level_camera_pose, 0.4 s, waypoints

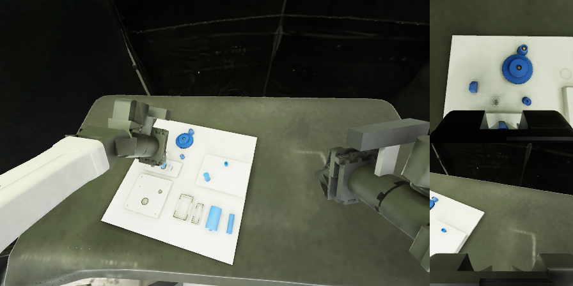R 222 384 141, -11 62 78, 99 -1 15, 30. L -193 498 243, 13 87 47, 97 -1 -26, 10. Camera 543, -5 86 52, 100 5 0
R555596285489562578599499515030 L452624311513587547597499474010

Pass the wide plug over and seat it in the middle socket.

R555596285489562577599499515030 L452626310513587547597499474000
